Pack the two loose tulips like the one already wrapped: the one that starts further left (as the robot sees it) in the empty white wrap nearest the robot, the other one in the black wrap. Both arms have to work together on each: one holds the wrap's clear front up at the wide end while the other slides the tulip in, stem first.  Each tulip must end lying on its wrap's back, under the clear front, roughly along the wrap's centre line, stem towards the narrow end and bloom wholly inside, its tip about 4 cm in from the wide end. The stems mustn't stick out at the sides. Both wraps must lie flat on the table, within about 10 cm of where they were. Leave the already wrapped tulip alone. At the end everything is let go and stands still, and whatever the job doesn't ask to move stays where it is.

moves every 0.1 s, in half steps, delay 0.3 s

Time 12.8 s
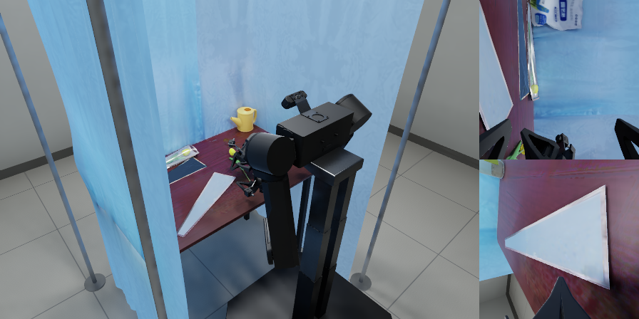C534 R489744587436562455531575559000e595726593 L496729556411499545500400498099e528740457

R508464499513500498500e500476534 L453526515
R501476511510498501500e503474537 L446520520
R506492521508500499500 L460512513
R507506522 L464510508
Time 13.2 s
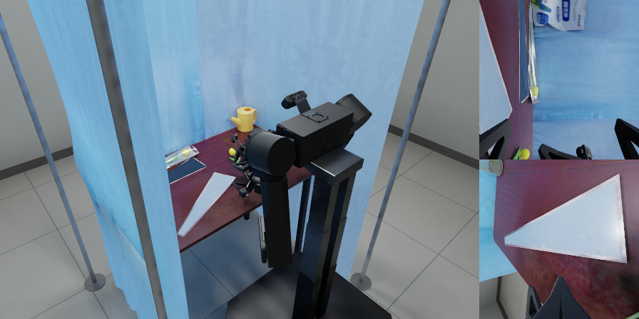C534 R492737582438567460535569563000e596726594 L490731559411498546501400497099e523741459

R508512518 L467512511
R510516519 L469508508
R511514518501502496520 L480506502
R513512516501502496520 L493510496
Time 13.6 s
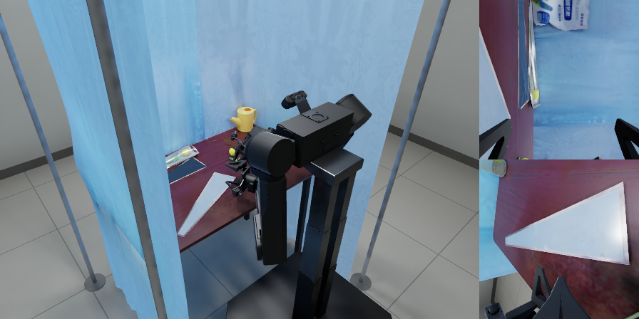C534 R491735582437568462533568565000e595724597 L484732562411498546501400497099e519741462

R517506517501502496517e517486520 L494510495
R520502520501502496506e519484521 L494510495
R522498527504500495509 L494510495
R515488526503500500507 L494510495
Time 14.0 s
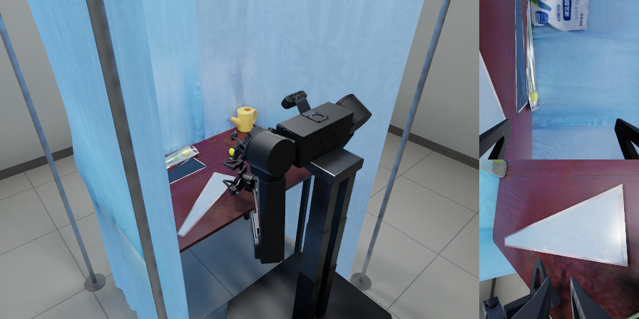C534 R491736582437567461533569565021e596723597 L481732563411497545502400497099e518741463

R513484527 L495508496
R514484530 L498504499
R514482533
R512482532
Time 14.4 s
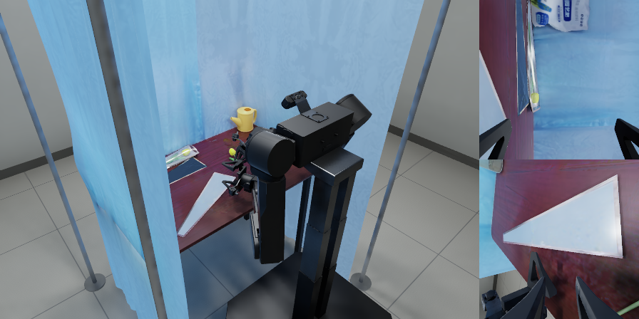C534 R494736583438568461534568565029e598722598 L480732563411497545502400498099e517741463

R509484529e513478527
R508486525e510478525
R506492524507502498500
R504496517
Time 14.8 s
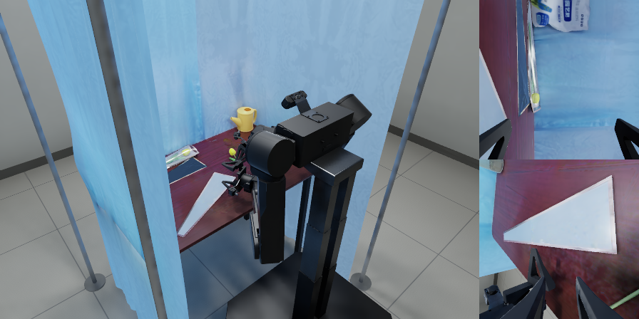C534 R496734584438567460534569564029e600721600 L480733563411497545502400498099e517741463

R503494515
R501492517
R503496515
R503500508
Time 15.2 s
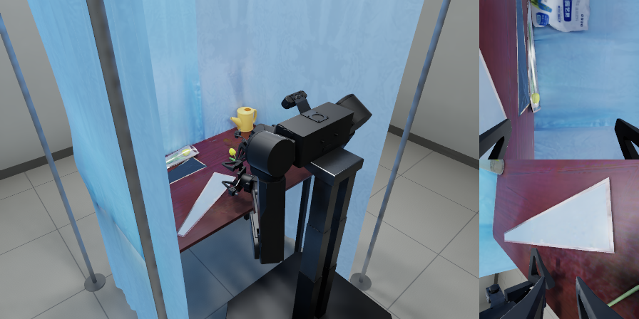C534 R496734586438568461534568565029e600720601 L480733563411497545502400498099e517741463

R503502503
hold
hold
R490522515493496505496 L523494488
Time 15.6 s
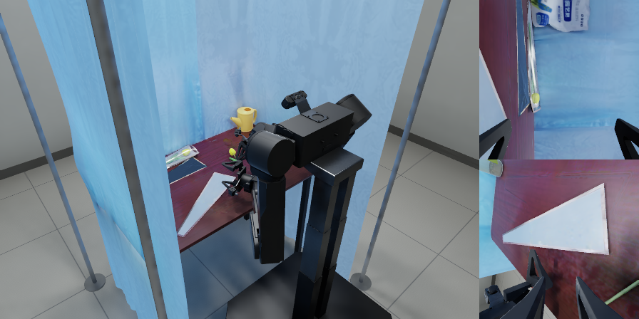C534 R496733587438569462535567566029e601719602 L480733563411497545502400498099e518741463

R480546530485494508500 L546488477
R484558544484502500500 L553488475
R481564544482502500495 L555478476
R474560533479496506495 L555470476
R474558536482502500500 L552474479505502497500
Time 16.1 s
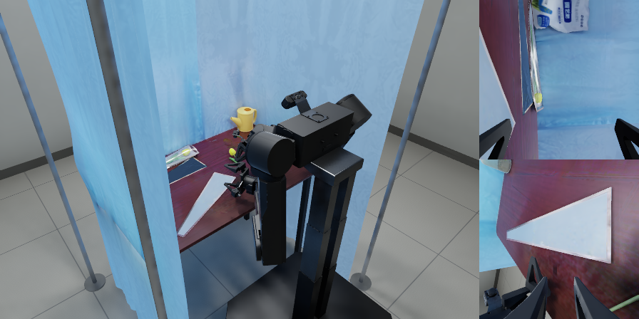C534 R494737590437565457528571565025e601719602 L484734560411498545503400501099e520741460

R472548526484500500500 L532484490504502495500
R473538513486498504500 L510484498
R474538512487500502500 L504484501
R483526504489502501500 L504484501
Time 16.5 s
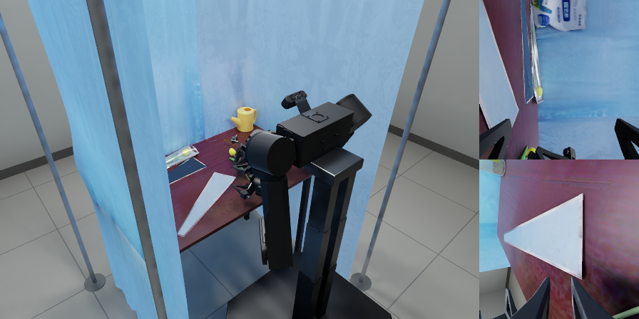C534 R492748597437558449524578558020e598719602 L493732556411498546502400501099e524740456

R485520495493502499500 L504484501
R483512486 L504488501
R482514482 L504494501
R484514481
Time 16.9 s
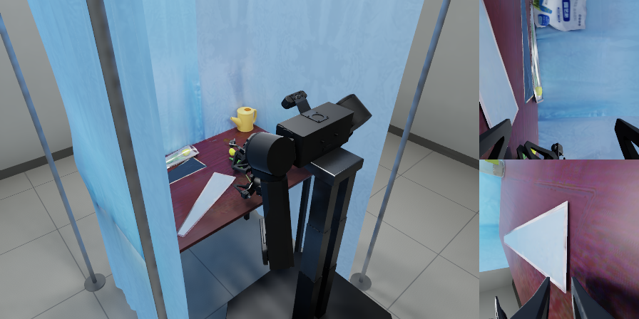C534 R490754599437555445523581554020e595719602 L493731556411498546502400500099e525740456

R489516482
R489516482
R490518481
R491518479
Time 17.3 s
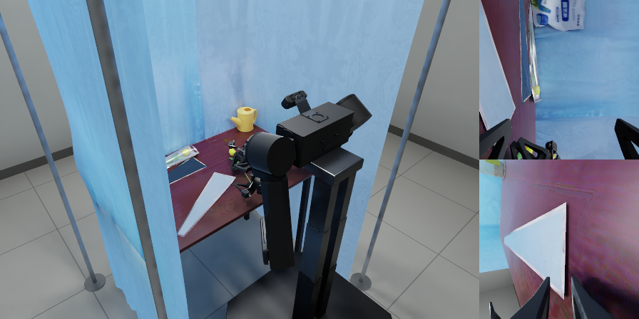C534 R488756599436554445522581554020e593720601 L494730556411498546502400499099e525740456

R493518481
R492514482
R493512481
R492510482
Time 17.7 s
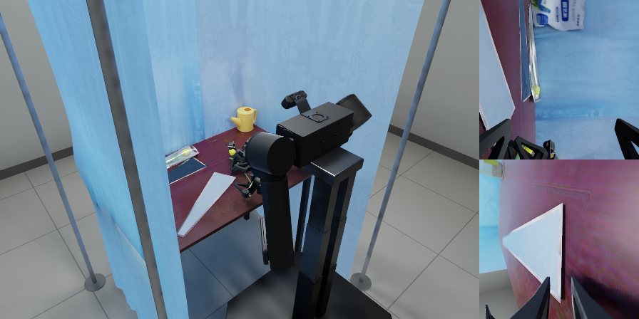C534 R488757599436554445522581554020e593720601 L494730556411498546502400499099e525740456

R492508482
R492508482
R493508481
R495506485
R501508493
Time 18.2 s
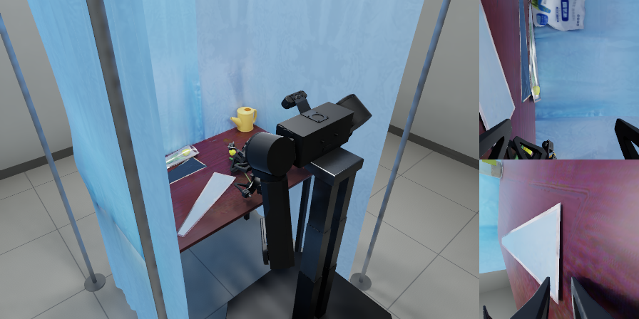C534 R488758599436554445522581554020e592720600 L494730556411498546502400499099e525740456

R504508495
R504506495
R500502497
hold
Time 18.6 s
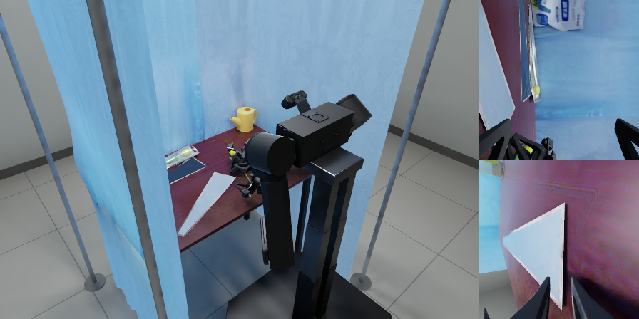C534 R487758597436553444522582553020e591721600 L494730556411498546502400499099e525740456

hold
hold
hold
hold
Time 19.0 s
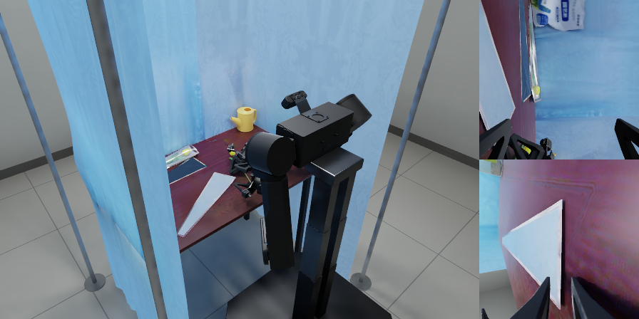C534 R487759596437553444522582553020e592721599 L494730556411498546502400499099e525740456

R500496500
R498492499
R498492496
R497492495
R497492492
R496494489
R496496489
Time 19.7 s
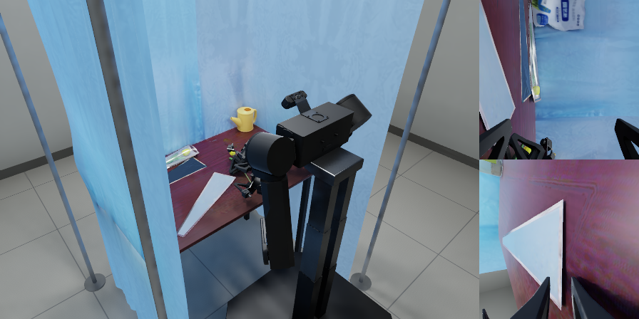C534 R487758596437553444522582553020e592721599 L494730556411498546502400499099e525740456

R498498490
R501500493
R502500494
R502500494
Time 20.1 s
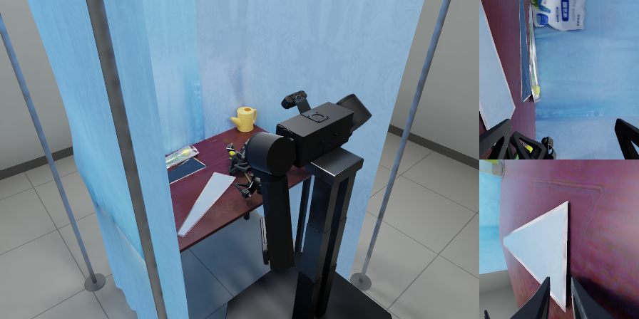C534 R486758596436553444522582553020e591721599 L494730556411498546502400499099e525740456

R502500494
hold
hold
hold
hold
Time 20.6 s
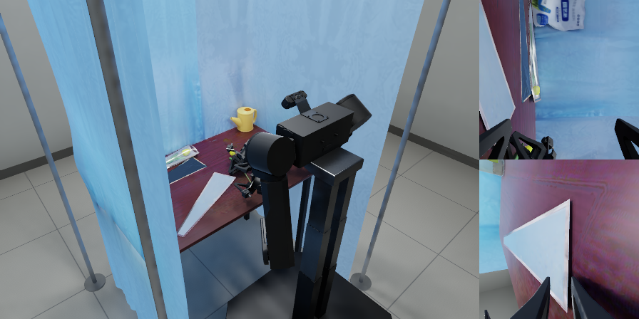C534 R486758595436553444522582553020e591721599 L494730556411498546502400499099e525740456

hold
R500502500
R498504499
R500504497
R498504496
R497504492
R495502490
R493500489
R493498489
R493496489
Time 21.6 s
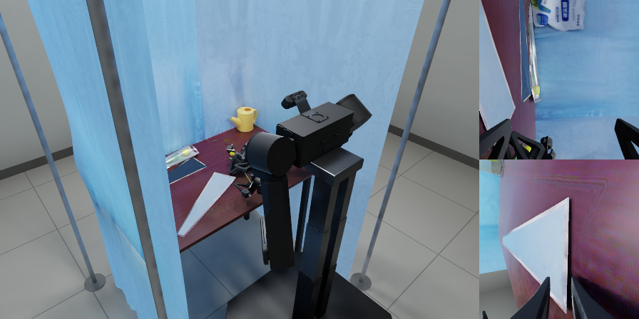C534 R486758594436553444522582553020e592722599 L494730556411498546502400499099e525740456

R493498489
R495498490
R495498493
R497498495
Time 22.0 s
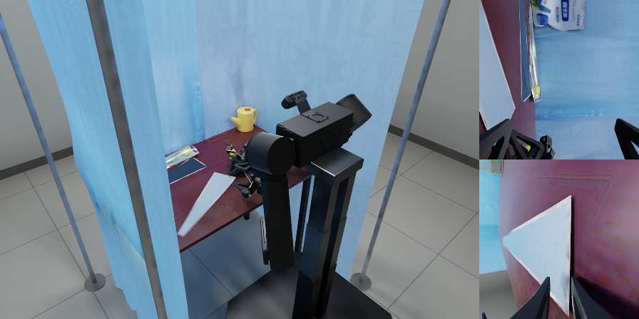C534 R486758593436553444522582553020e591722598 L494730556411498546502400499099e525740456

R495498496
R495498496
R497498497
hold
hold
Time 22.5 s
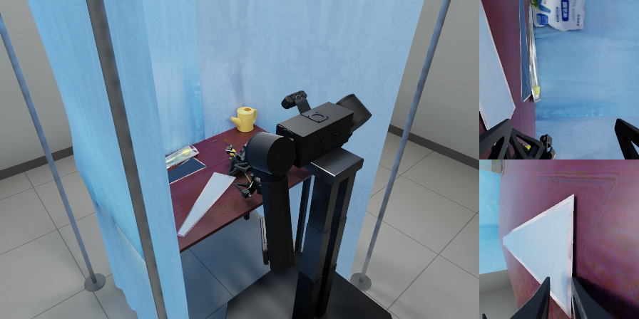C534 R486758592436553444522582553020e591722598 L494730556411498546502400499099e525740456

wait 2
R498498499
R498498499500500500495
R498498499500500500495
R498500499500500500494
R500500500500500500495
R500500500500500500495
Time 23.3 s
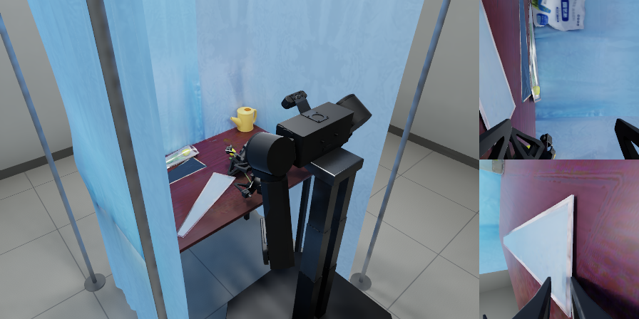C534 R485758592436553444522582553017e591722598 L494730556411498546502400499099e525740456

R500500500500500500495
R500500500500500500495
hold
hold
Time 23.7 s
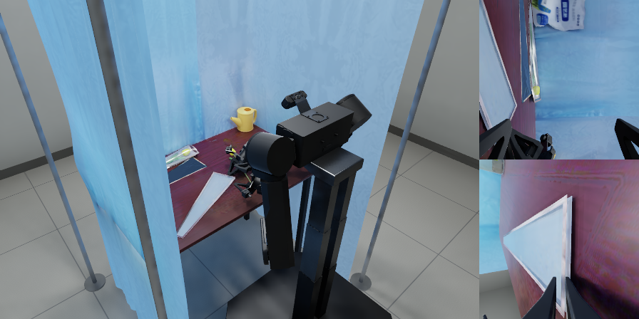C534 R485758592436553444522582553006e591722598 L494730556411498546502400499099e525740456

hold
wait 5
R504484498504502498500
R507470495507502498500
R515456489511502499500
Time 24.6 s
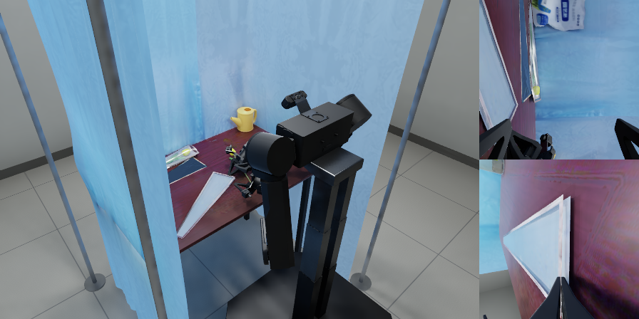C534 R485758592436553444522582553001e591722598 L494730556411498546502400499099e525740456

R525456490514506496500
R535454490514506496500
R536450486513506498500
R530446484515506497500
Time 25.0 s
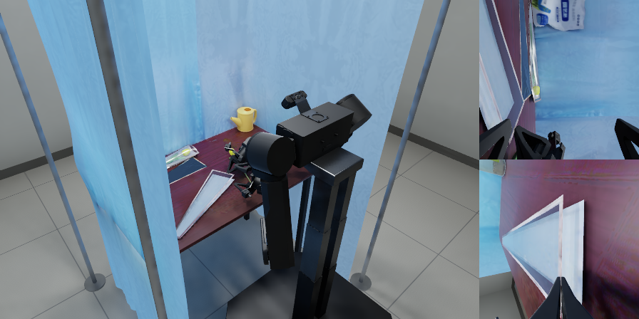C534 R485751589436558449527578556001e593723597 L494730556411498546502400499099e525740456

R528446482515504497500
R521444484514502496500 L481512510
R516446490515502495500 L463522518
R508462499511498499500 L444522526
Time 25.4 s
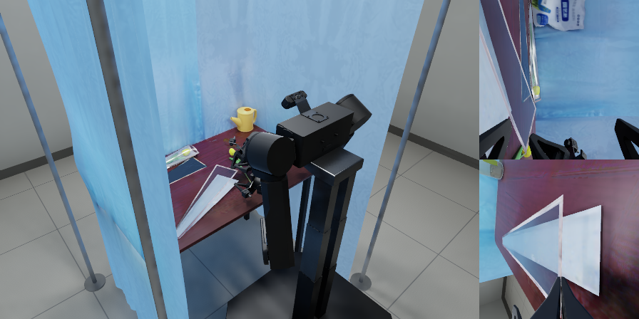C534 R490742585436564458532572561000e596723598 L494730556411498546502400499099e525740457

R502474510509498502500 L438522529
R506496518 L459516517
R507508519 L464514514
R507512522 L464514514
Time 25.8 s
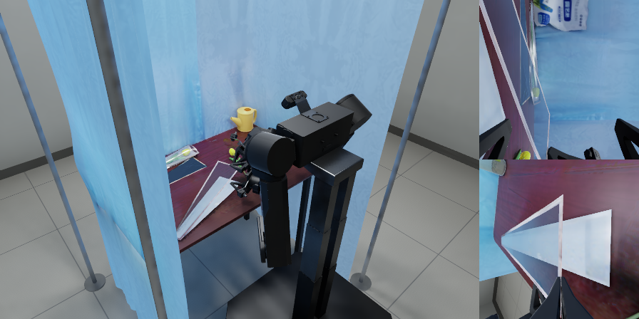C534 R491735581437568461534568565000e596722599 L488731559411498546500400497099e523741459

R509514521 L466512513
R510512522501502496520 L476508506
R512508520501502496520 L489512501
R515504523503504497517 L490512499
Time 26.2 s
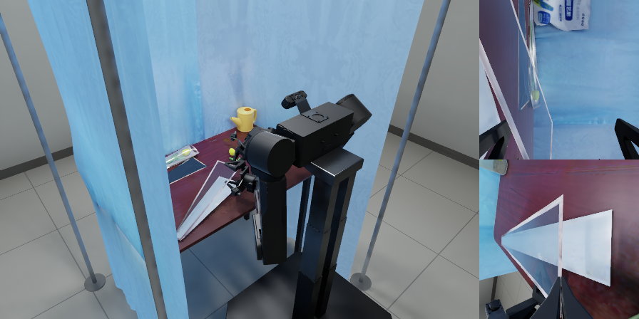C534 R491735581437567461533568565000e596722599 L482732562411498545501400497099e519741462

R516498524501504498506 L490512499
R519494527501502498509 L490512499
R519492527501502498507 L493506499
R521490528 L496502502
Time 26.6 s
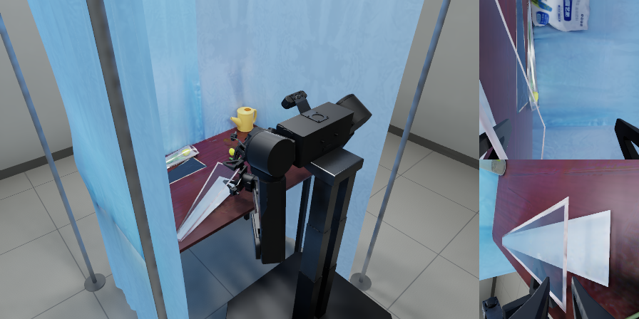C534 R491736582437568462533568566022e596722599 L481732563411498545501400497099e518741463

R519488527
R519488527
R516490527
R513492525
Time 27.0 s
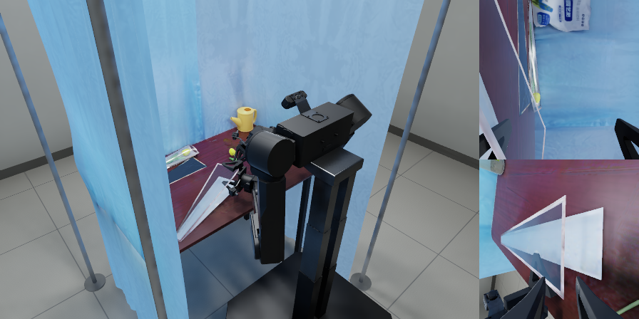C534 R494735584438568462533567566029e598721600 L480733563411498545502400498099e518741463

R512496520
R508496518
R508496518
R508496518
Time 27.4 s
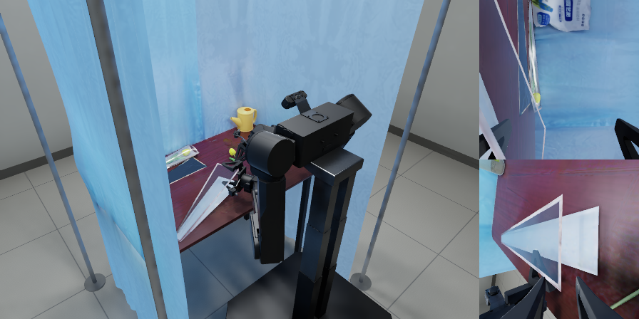C534 R495734585438568462533567566029e600720601 L480733563411498545502400498099e517741463

R508498518
R505498515
R502496507
R499496504
R499496504
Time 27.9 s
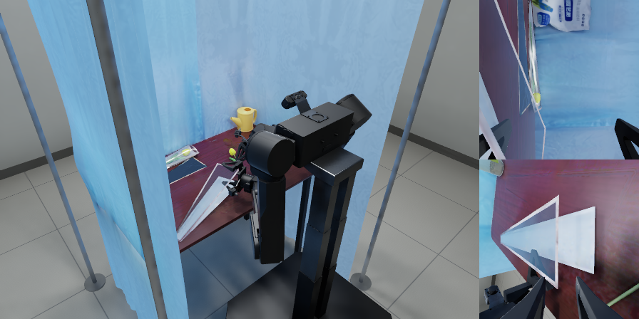C534 R496734586438569463534567566029e601720601 L480733563411498545502400498099e517741463

R499496504
R499498504
hold
hold
hold
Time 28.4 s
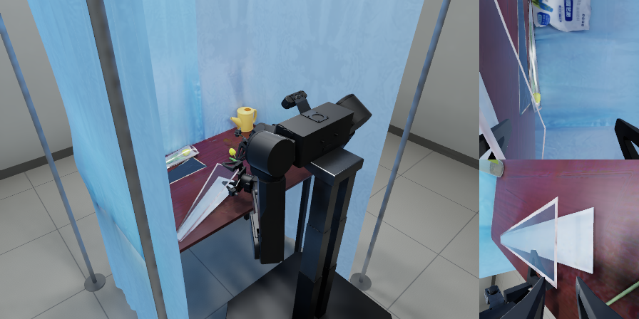C534 R496734587437569463534567566029e601719602 L480733563411498545502400498099e517741463

hold
R489502528503504497507
R476502556502508494507
R475502560502508494500
R482512561505516488500
R490526560504522483500
R492520540505514488500
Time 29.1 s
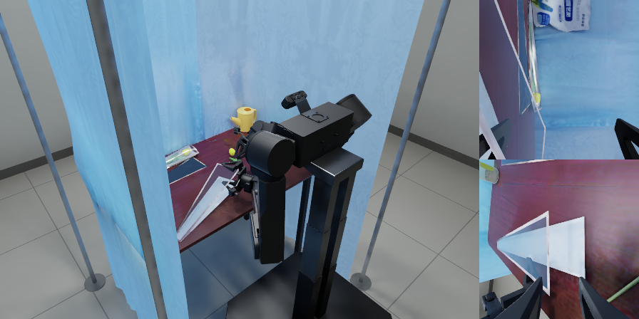C534 R494733594438571466538565566035e599717604 L480733563411498545502400498099e517741463

R492520540506514487505
R494528550508520481505
R492520540505514485500
R487518539505514488500e473478516
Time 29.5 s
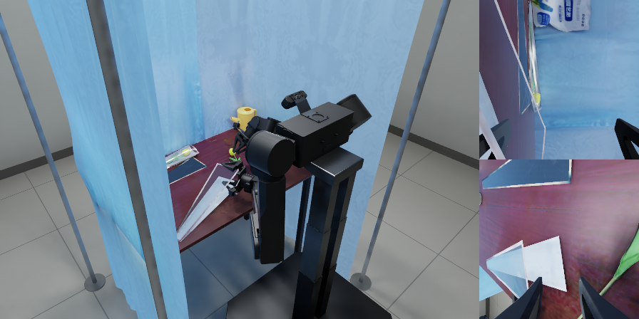C534 R493736607441577477553559562037e595713608 L480733563411498545502400498099e517741463

R488526548506520484500e467476517
R490522536505512485500
R489520541506514487505
R488528548507520482505
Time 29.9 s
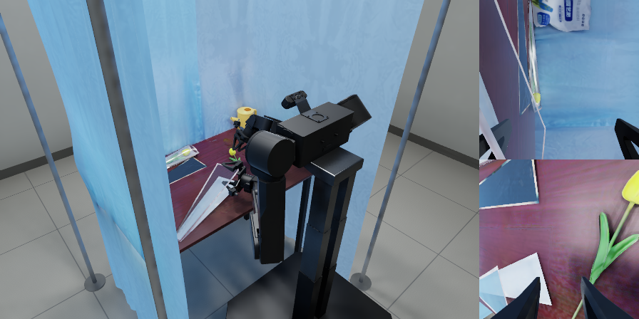C534 R493739618447584488567549555039e592710611 L480733563411498545502400498099e517741463

R485524532505514485500
R484518531505512488500
R487524534506514487500
R486524535505514485500
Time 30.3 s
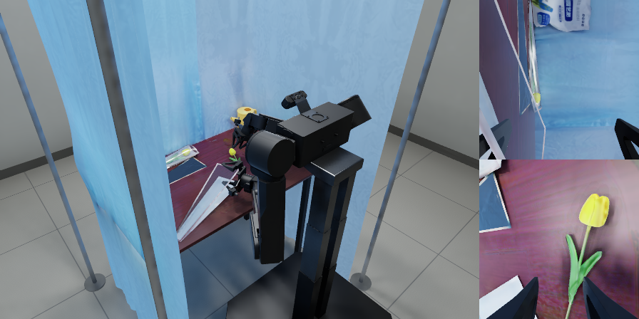C534 R493742628454589497577541549043e588706613 L480733563411498545502400498099e517741463

R487516515502508491500
R488514511504506493506
R489516509504506493506
R487514510502506491500
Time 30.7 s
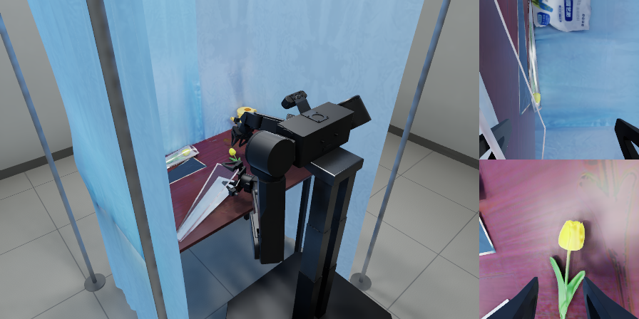C534 R493744637461592504584534542043e583703615 L480733563411498545502400498099e517741463

R484508507502504494500
R486510504502502494500
R487512502502502494500
R486512501502502494500
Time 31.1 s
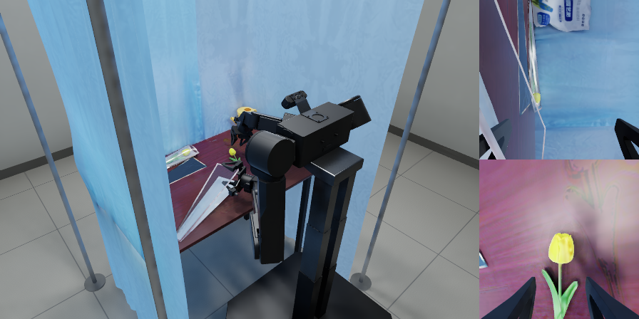C534 R493746642466594508588529537048e580701615 L480733563411498545502400498099e517741463

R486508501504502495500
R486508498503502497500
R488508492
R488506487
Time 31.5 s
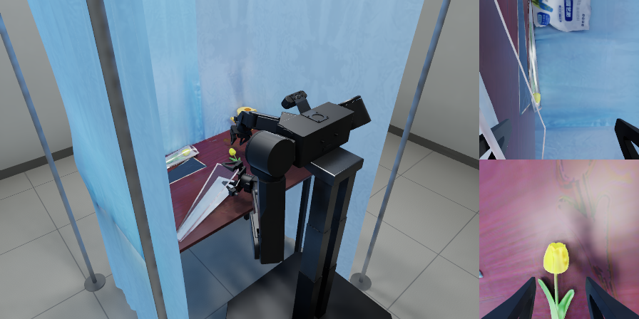C534 R493747644469595510590526535048e578699615 L480733563411498545502400498099e517741463

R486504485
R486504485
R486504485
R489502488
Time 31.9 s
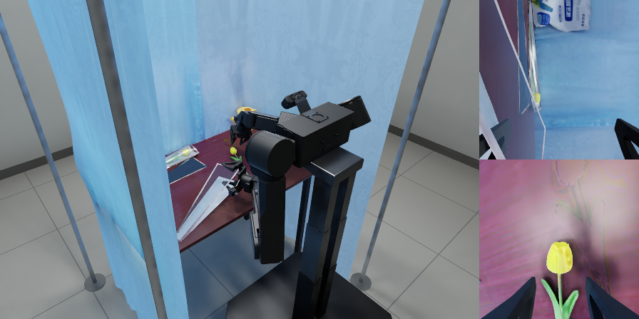C534 R493748645470595511591525533048e577699615 L480733563411498545502400498099e517741463

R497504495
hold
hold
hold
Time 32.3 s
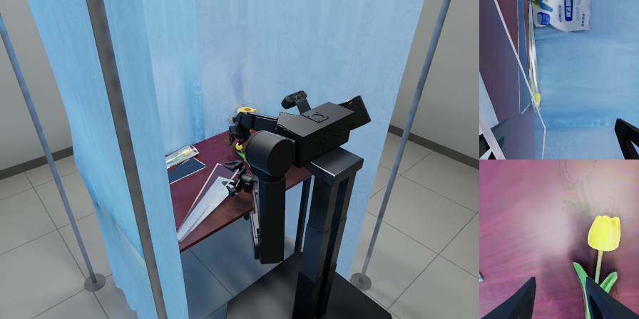C534 R491748644470595510590525534048e575699615 L480733563411498545502400498099e517741463

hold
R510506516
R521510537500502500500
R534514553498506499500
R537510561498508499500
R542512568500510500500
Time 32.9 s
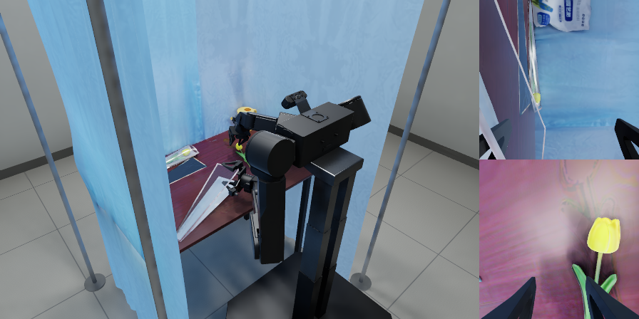C534 R491749645470595511590525536048e575699615 L480733563411498545502400498099e517741463

R539510565500510500500
R530506544500508500500
R516510530
R507514522
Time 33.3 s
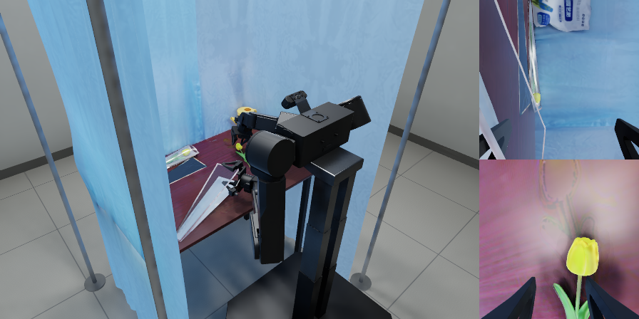C534 R495753653470595511591524534048e577699616 L480733563411498545502400498099e517741463

R506518518
R501514511
R493508502
R489504501
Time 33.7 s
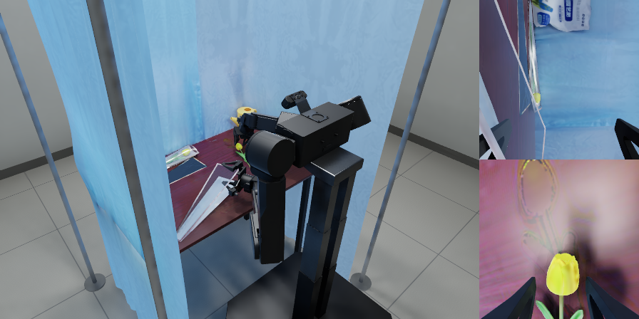C534 R498757657472595513592523533048e577698616 L480733563411498545502400498099e517741463

R490506502
R493508505
R493504505
R495500503496502502496
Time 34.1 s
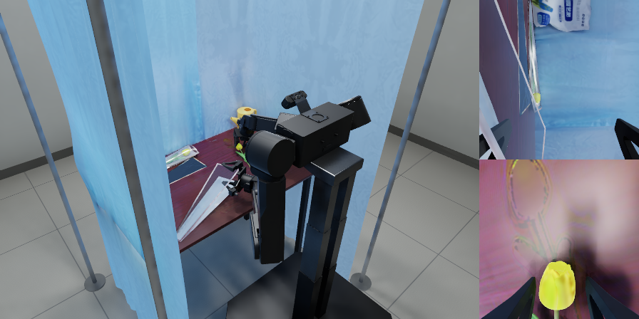C534 R497760658472595513592523533048e575699615 L480733563411498545502400498099e517741463

hold
hold
R495498496
R495498496
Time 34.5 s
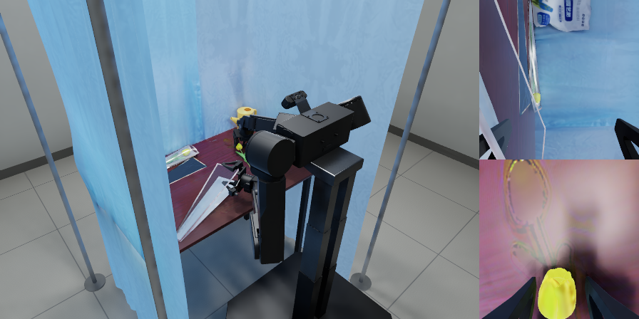C534 R497760659472595513592523532046e574698615 L480733563411498545502400498099e517741463

R495498496
R497500497499500502495
R500500500500500500495
R503500503500500500494
